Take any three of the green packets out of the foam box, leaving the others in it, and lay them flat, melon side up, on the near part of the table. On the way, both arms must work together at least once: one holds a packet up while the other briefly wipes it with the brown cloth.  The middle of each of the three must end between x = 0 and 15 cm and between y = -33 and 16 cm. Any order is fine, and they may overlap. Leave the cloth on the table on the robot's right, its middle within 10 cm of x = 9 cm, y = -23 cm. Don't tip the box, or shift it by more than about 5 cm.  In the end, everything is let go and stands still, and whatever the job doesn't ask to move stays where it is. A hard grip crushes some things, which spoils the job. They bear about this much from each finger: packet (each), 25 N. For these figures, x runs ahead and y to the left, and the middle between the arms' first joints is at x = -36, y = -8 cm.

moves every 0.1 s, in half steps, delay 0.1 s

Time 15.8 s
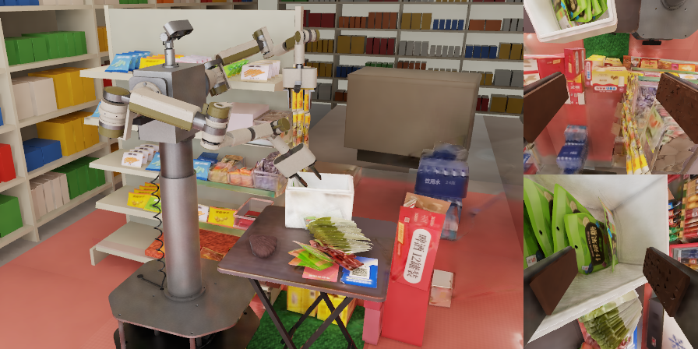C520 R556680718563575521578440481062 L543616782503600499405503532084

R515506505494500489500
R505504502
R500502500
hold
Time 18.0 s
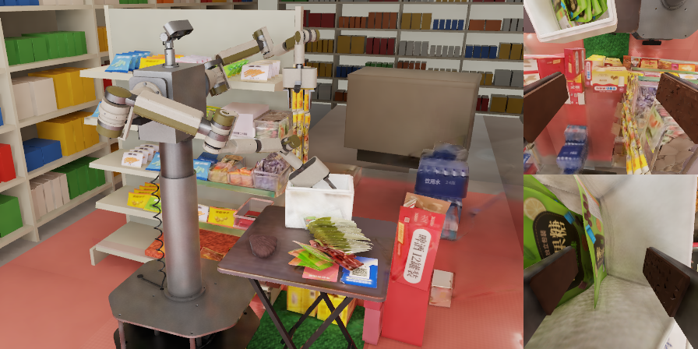C520 R573695720568571517573434483062 L543616782503600499405503532084

R507512502
R504512501
R504510501
R506508500
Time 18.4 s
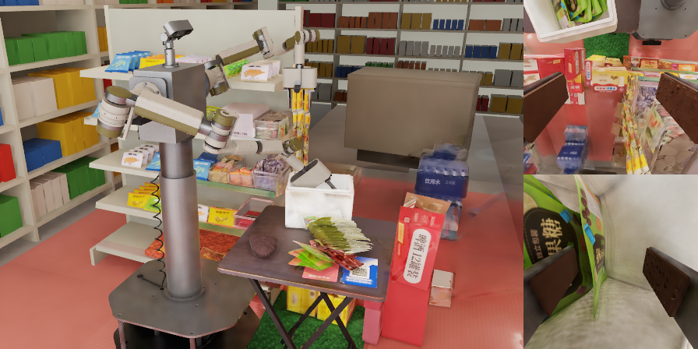C520 R575697720568571517573434483062 L543616782503600499405503532084

R504508501
R504508499
R504506499
R504506501
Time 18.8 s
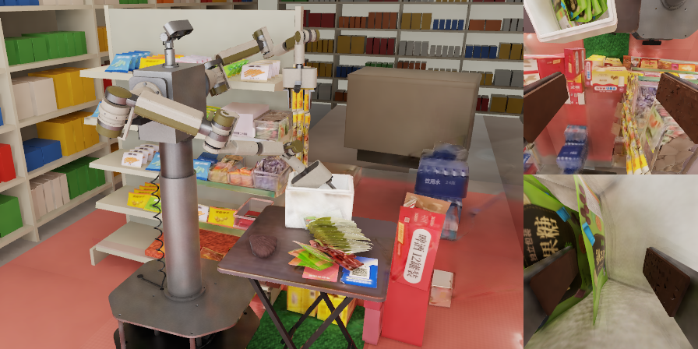C520 R576699720568571517573434483062 L543616782503600499405503532084

R503506501
R502504499498500501460
R502504499498500501460
R503504501500500500477
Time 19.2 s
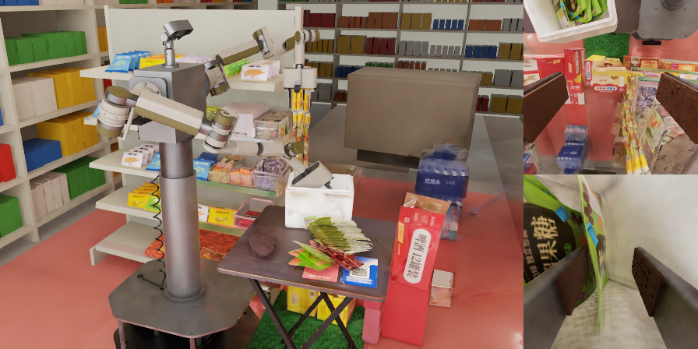C520 R576700721568571517573434483034 L543616782503600499405503532084

R503504501500500500490
R502504499
R502504499
R502504499
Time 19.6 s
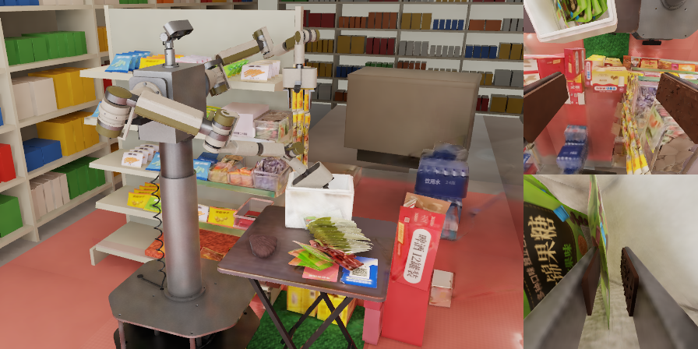C520 R577701721568572517574434483018 L543616782503600499405503532084

R503504501
R503504501
R502504499
R502504499
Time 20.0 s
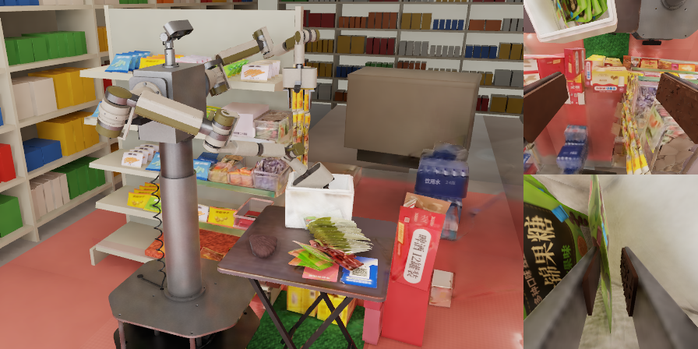C520 R577701721568571517574434483018 L543616782503600499405503532084

hold
R500502500500500500489
R500500500500500500489
hold
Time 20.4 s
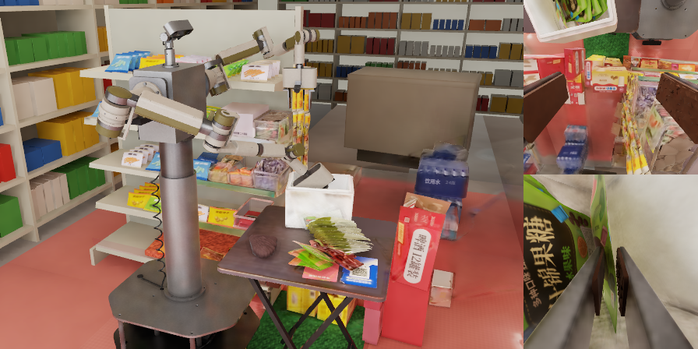C520 R577702721568571517574434483010 L543616782503600499405503532084

hold
hold
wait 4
R487478505
R474454509
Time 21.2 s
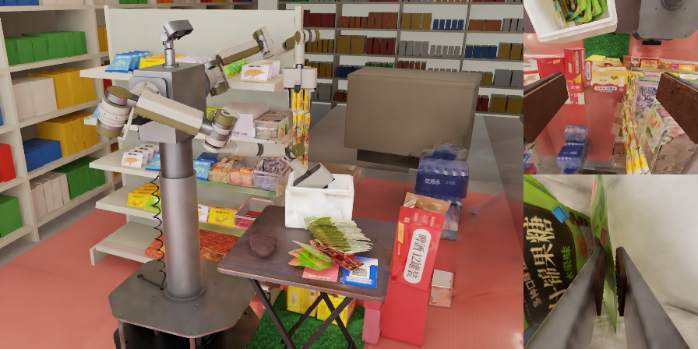C520 R577701721568572517574435483009 L543616782503600499405503532084

R470430506
R465414508
R464404506
R464402506
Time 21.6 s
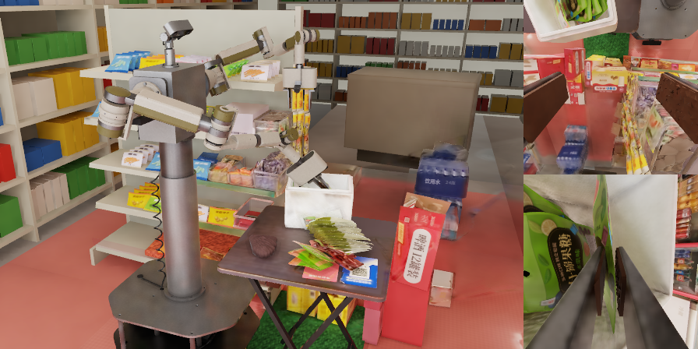C520 R568684723567572517574435483008 L543616782503600499405503532084

R468398505507496495500
R469396502512494492500
R470398494514494491500
R473398490518494491500
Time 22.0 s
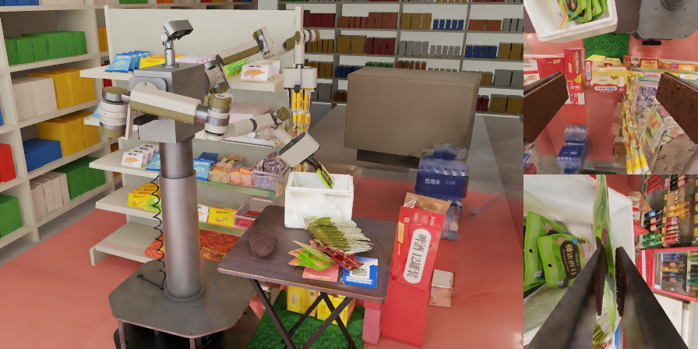C520 R561665724569569523572433481008 L543616782503600499405503532084

R477400478518494491500
R481402464516494492500
R484404455516496492500
R488404447516496490500
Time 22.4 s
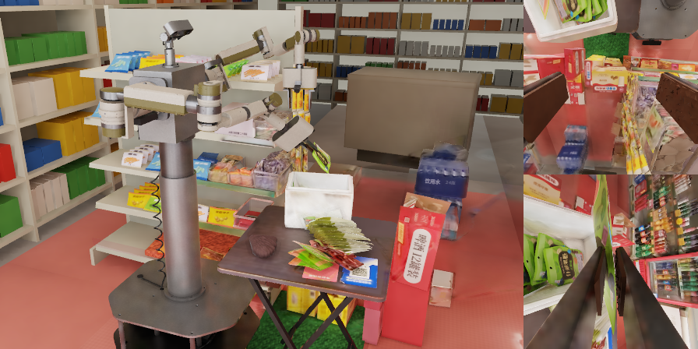C520 R556644719571560535569432476008 L543616782503600499405503532084

R488406443514496493500
R486406443514496493500
R487406445514496493500
R489406445514496493500
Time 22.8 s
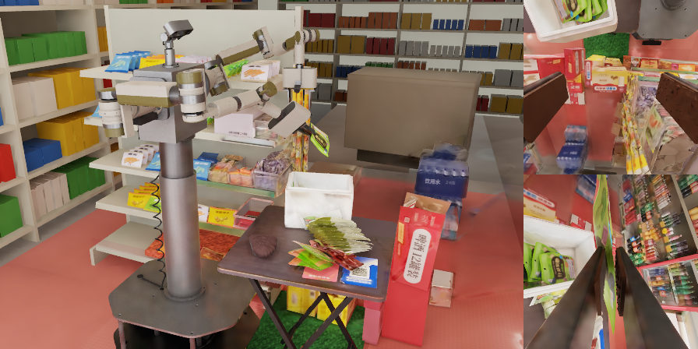C520 R552624709573551545567432471008 L543616782503600499405503532084

R495444468509498495500
R500486487
hold
hold
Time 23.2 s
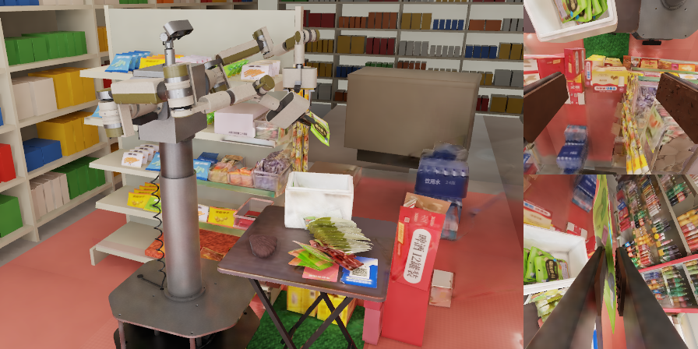C520 R551613703574547549565431468008 L543616782503600499405503532084

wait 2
L502502493497500497500
L513502470492500488500
L523502445484500480500
L528498422477500472500
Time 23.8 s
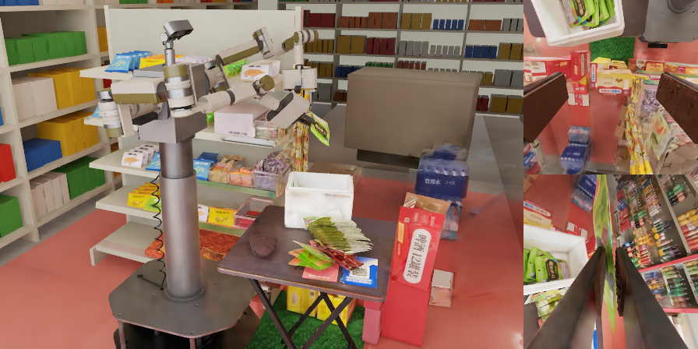C520 R551613703574547549565431468008 L545616777509599494406510531084

L527490403472502468500
L521480391467506467500
L509468387463508468500
L495460389462512471500
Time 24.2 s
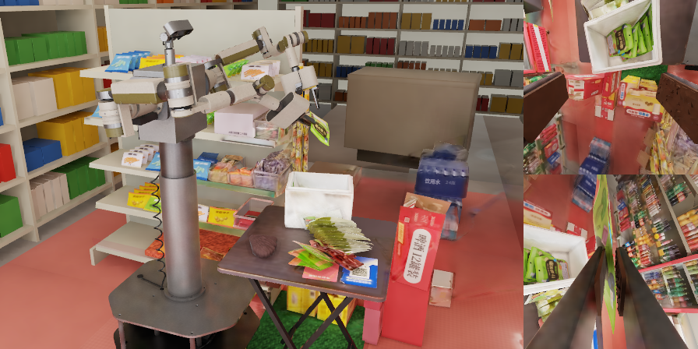C520 R551613703574547549565431468008 L551613755532590471413540527084

L483456398465514474500
L474458416469512479500
L474466437476510487500
L484480466487508494500
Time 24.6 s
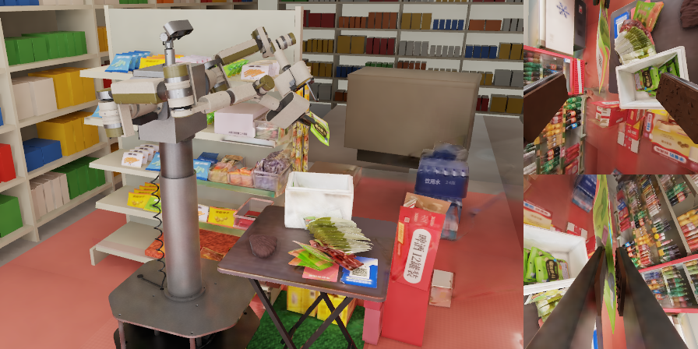C520 R551613703574547549565431468008 L547604734543572446424561521084

L493494487
hold
hold
hold
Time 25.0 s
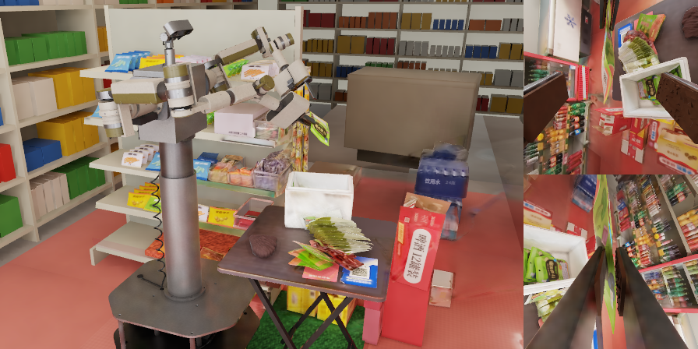C520 R551613703574547549565431468008 L546602731543569442425564520084

hold
L515522482
L542566445
L540578439
L513544470
L500512494
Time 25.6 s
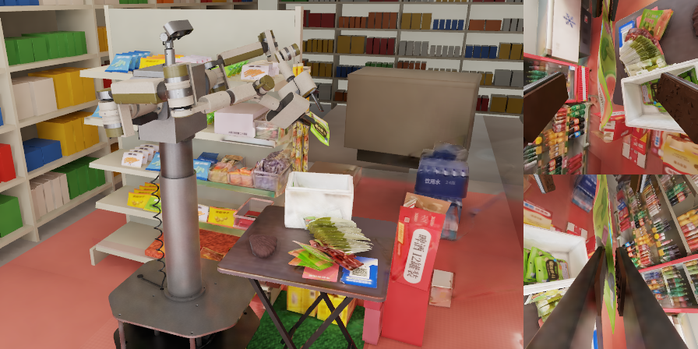C520 R551613703574547549565431468008 L553613722543569442426564521084

hold
hold
hold
L500498500500500500460
L500500500500500500460
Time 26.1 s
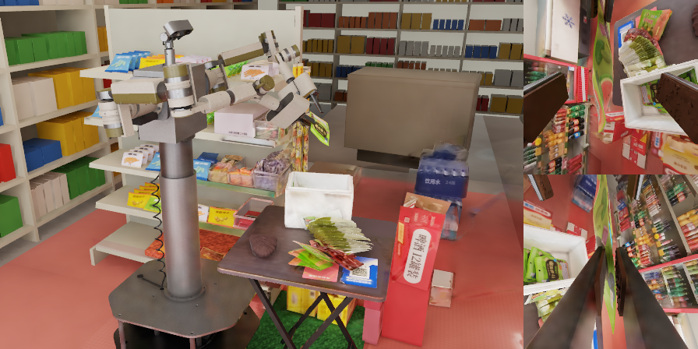C520 R551613703574547549565431468008 L552614721543569442426564521073

L500500500500500500460
L500500500500500500468
L502500499499500498485
L499500498500500500495
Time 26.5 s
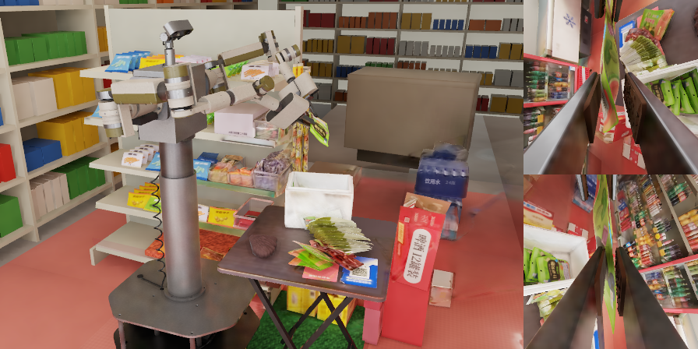C520 R550614704573547549565431468008 L553613721544569442426564521019

hold
hold
hold
L500500500500500500491
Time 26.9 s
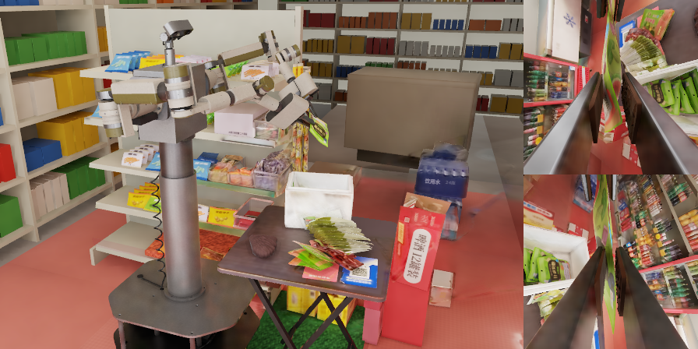C520 R550614704573547549565431468008 L553613721544569442426564520017

L500500500500500500491
hold
hold
hold
